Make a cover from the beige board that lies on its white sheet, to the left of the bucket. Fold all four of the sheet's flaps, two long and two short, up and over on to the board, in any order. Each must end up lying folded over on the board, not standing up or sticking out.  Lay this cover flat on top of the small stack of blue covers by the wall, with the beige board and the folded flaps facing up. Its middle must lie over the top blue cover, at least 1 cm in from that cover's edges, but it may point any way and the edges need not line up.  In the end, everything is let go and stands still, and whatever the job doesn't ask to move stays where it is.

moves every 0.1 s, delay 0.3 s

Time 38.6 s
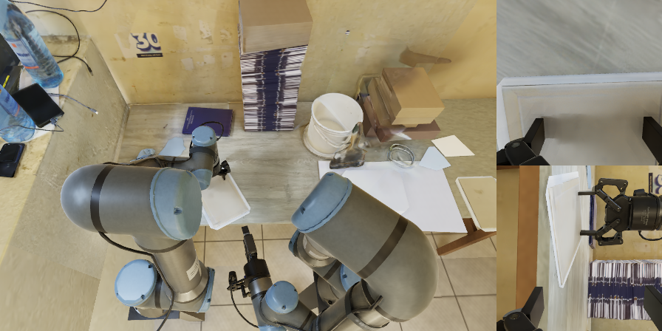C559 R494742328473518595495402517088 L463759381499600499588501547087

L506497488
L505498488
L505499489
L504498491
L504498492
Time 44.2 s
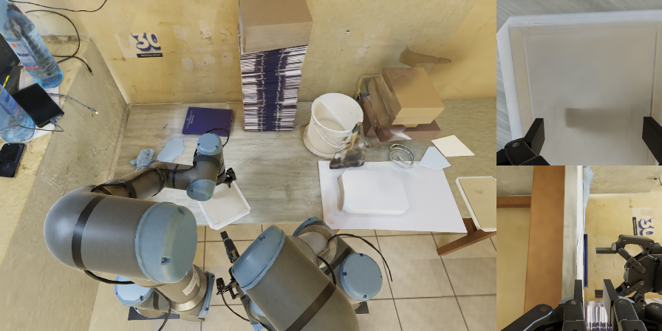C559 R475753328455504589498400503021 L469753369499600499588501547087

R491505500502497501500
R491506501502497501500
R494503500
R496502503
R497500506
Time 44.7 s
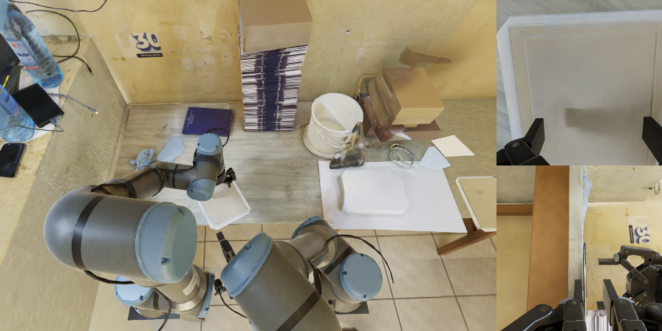C559 R471755329451500587500400500021 L469753369499600499588501547087

R496500508
R498500505
R498500504
R498500504
R497500505
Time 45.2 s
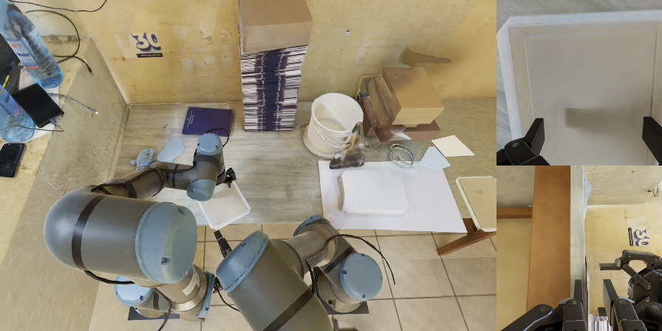C559 R469756330451500587500400499021 L469753369499600499588501547087

R497500504
R498500504
R498500504
R498500504
R498500503
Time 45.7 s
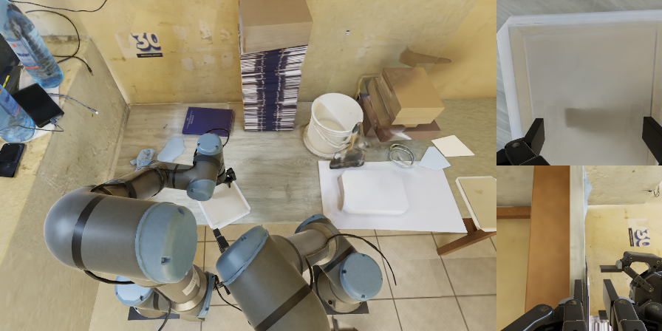C559 R468756332451500587500400500021 L469753369499600499588501547087

R499500503
R499500502
R499500503
R498500502
R499500503
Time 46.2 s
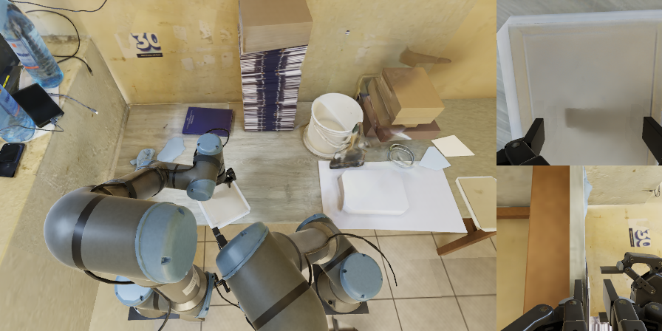C559 R467756334451500587500400500021 L469753369499600499588501547087

R499500502
R499500503
R498500503
R498500503
R499501503
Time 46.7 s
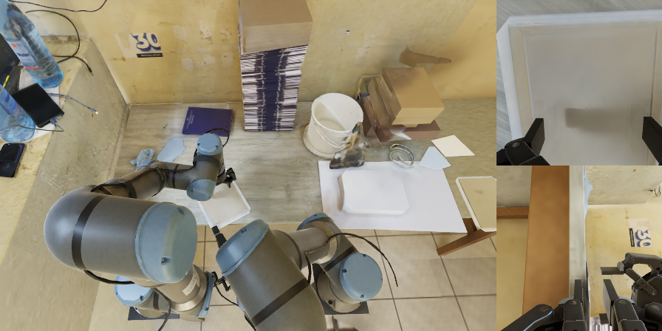C559 R466756335451500587500400500021 L469753369499600499588501547087

R499501502
R500501501500500499480
R500500500500500499480
R501500500500500500480
R500499500500500500495
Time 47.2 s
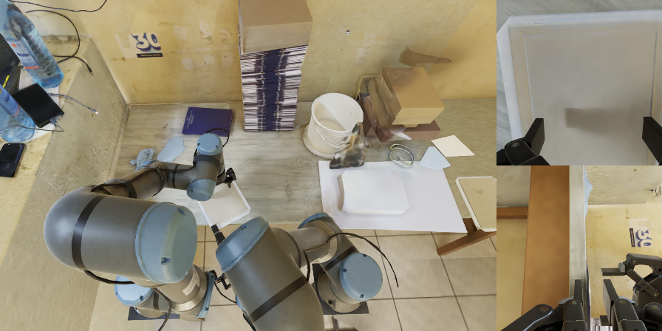C559 R466756336451500587500400500021 L469753369499600499588501547087

hold
hold
hold
hold
hold
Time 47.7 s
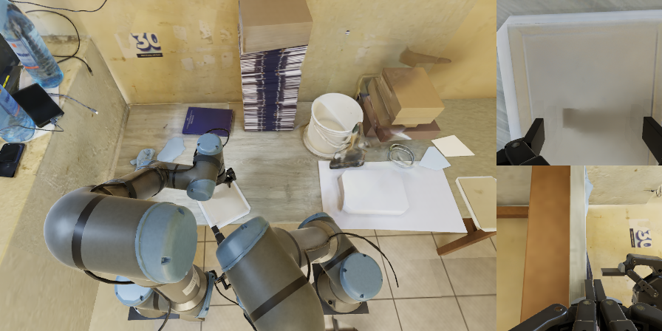C559 R466756336451500587499400499003 L469753369499600499588501547087

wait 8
R503500496500502500498 L503501501501502500500
R505500493500503500498 L505501501
R508500490500504500498 L507501501500503500500
R507501490500503501498 L507501500499503500500
R508501489500503501498 L508501501499504500500
R507501490500504500498 L508502501500504500500
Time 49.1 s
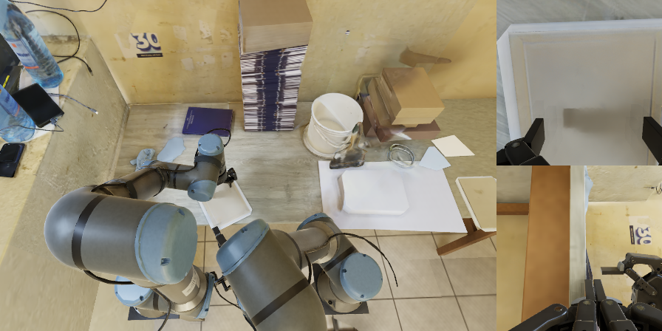C559 R467756334453500588499400499003 L470753370500600500589500545087

R508500490500504499498 L508502501500503500500
R508500490500504500498 L507502501500503500500
R508500489500503500498 L507501501500503500500
R508501490500504500498 L507502501499503500500
R505501494 L505501500
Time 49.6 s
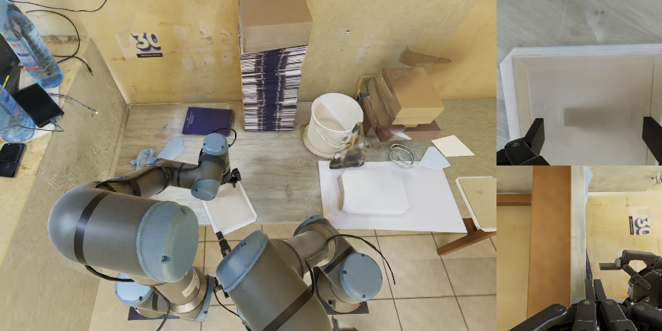C559 R471756330458500591499400499003 L473753370500600500591500540087

R504501494 L504502500499502500500
R505500494500502500498 L504501500
R506500493 L505501501500502500500
R503500497500502500514 L503501500
R501500499500500500514 L501502499
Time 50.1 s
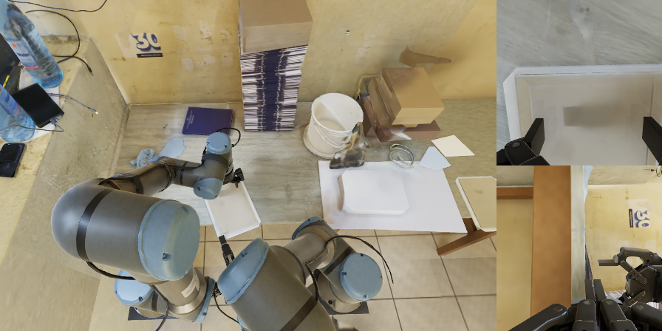C559 R474756326462500592500400500003 L476753371500600500593500537087

R500500500500500500514
hold
hold
hold
hold
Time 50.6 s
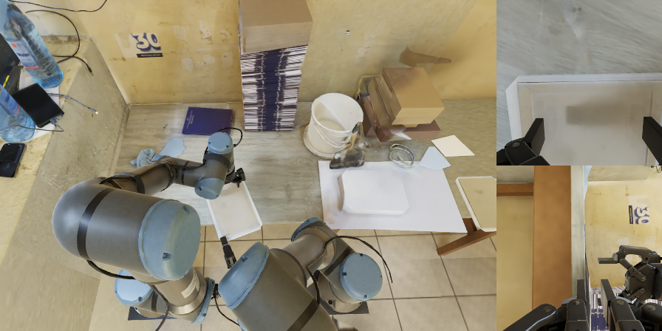C559 R475756325463500593500400500016 L477753371500600500593500536087

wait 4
R501501497
R502501495
R502501494
R502501496
R502501496
R502501496
R502501496
R502501497
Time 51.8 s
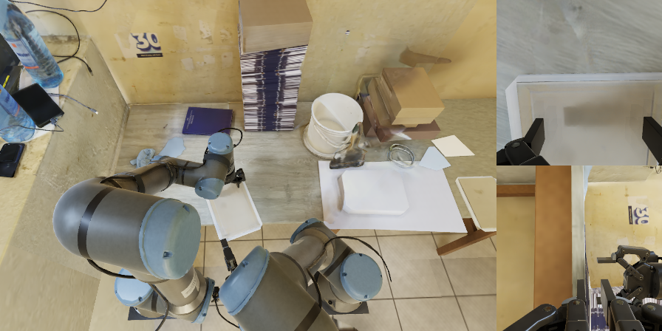C559 R475756323463500593500400500016 L477753371500600500593500536087

R502501497
R502501497
R502501498
R502501498
R502501498
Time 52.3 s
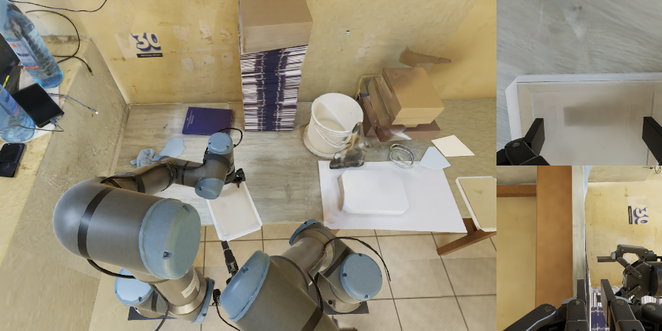C559 R476756321463500593500400500016 L477753371500600500593500536087

R502501498
R501501498
R501501498
R501501498
R502501498
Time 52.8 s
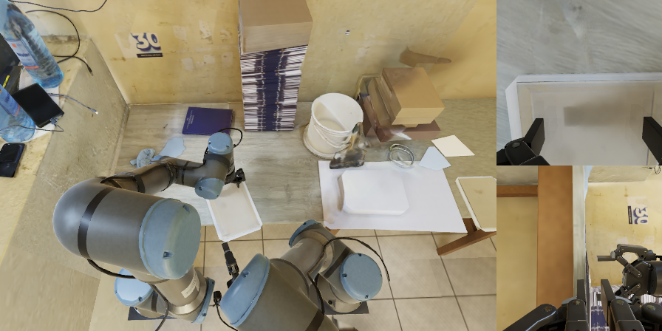C559 R477756320463500593500400500016 L477753371500600500593500536087

R502501498
R502501498
R501501499
R501501499
hold
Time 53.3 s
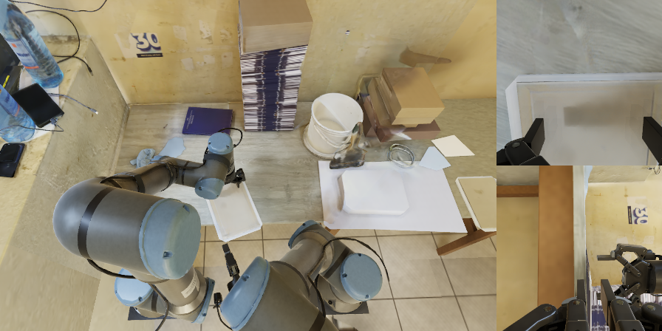C559 R477757319463500593500400500016 L477753371500600500593500536087

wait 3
R505501502 L500500500500523500500
R509502503 L500500500500545500500
R512503504 L500500500500561499500
R512503504 L500500501500560499500
R512503504 L500500501500561499500
R512503504 L500500501500560500500
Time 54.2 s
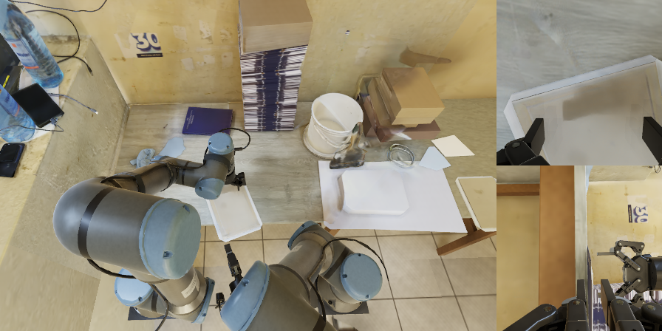C559 R479757319463500593500400500016 L477754371500600500600500501087

R512503504 L500499501500560500500
R512503504 L500499501500560500500
R512503504 L499504501500538500500
R512503504 L499509502499516499500
R512502504 L498512503
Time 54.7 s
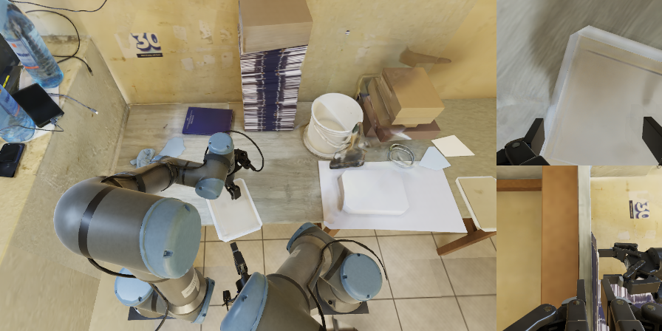C559 R484759321463500593500400500016 L477754371500600499556499417087

R511502503 L498511503
R507502502 L498508502
R507502502 L499505501
R507502503 L499503501
R508501503 L500503500
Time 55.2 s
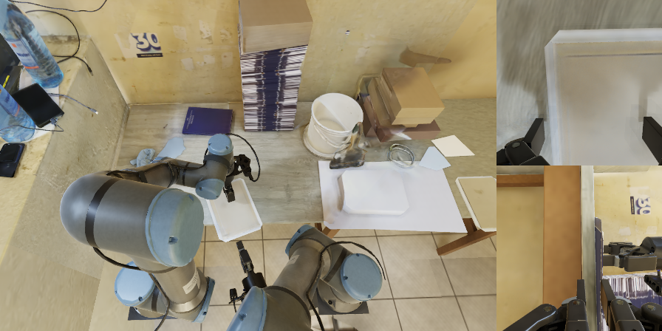C559 R490760322463500593500400500016 L477758372501600498535498406087

R507501502 L500502500
R507501502 L500502500
R507502502
R506501502 L500501500
R503501501
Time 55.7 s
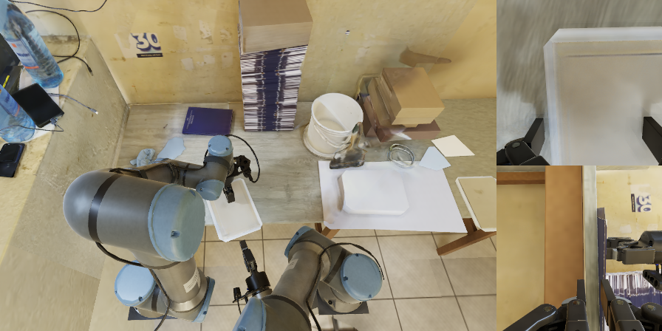C559 R493761323463500593500400500016 L476759372501600498535498406087

R501501502 L500501499
R500502503
R499503504
R499503503
R499503503
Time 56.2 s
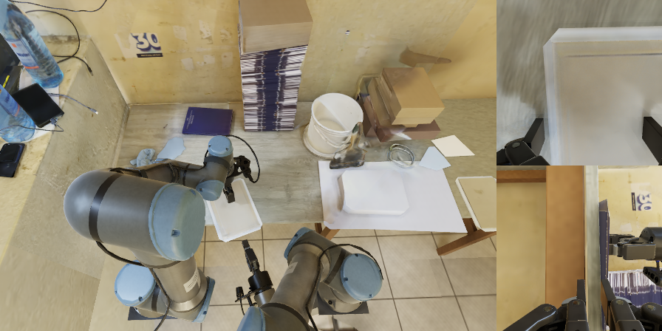C559 R494761324463500593500400500016 L476759372501600498535498406087

R499502502 L500500499
R499502503
R499502502 L500500499
R500501502 L501500500
R500500502
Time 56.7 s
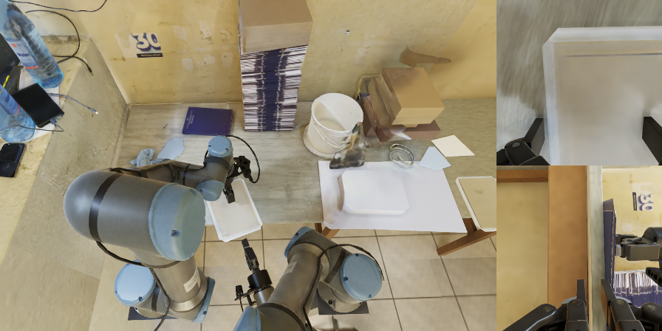C559 R494762325463500593500400500016 L476760372501600498535498407087

R499500503
R499500504
R499500503
R499501503
R499501503 L500500499
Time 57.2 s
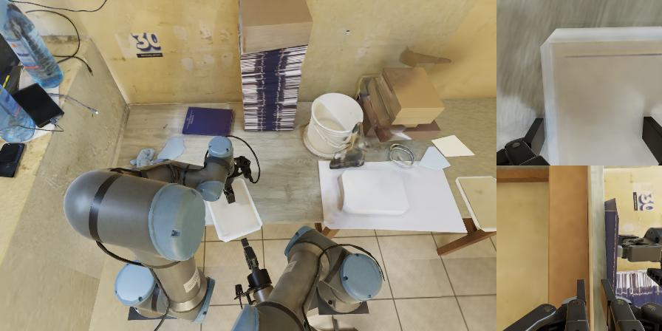C559 R493763326463500593500400500016 L477760371501600498535498407087

R499501503
hold
hold
hold
hold
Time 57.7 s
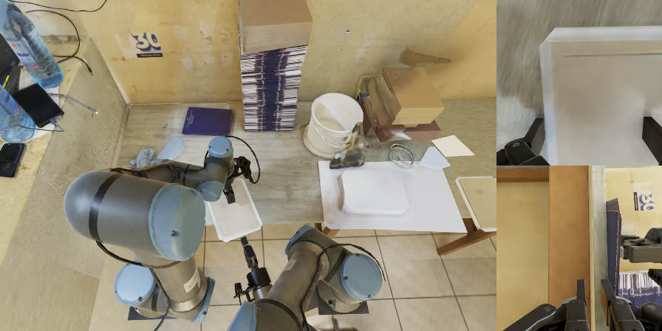C559 R493763327463500593500400500016 L477760371501600498535498407087

R500498502
R499497503
R499494503
R500493501
R500492500
R500492500
R500492500
R500493501
